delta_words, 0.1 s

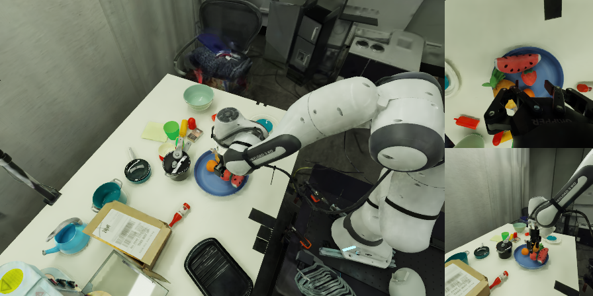R 19 868 481, 1 100 0, -59 0 -80, 70. Camera 955, 0 83 56, 100 0 0

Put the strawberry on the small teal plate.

R down 46 tipleft 1 close 1
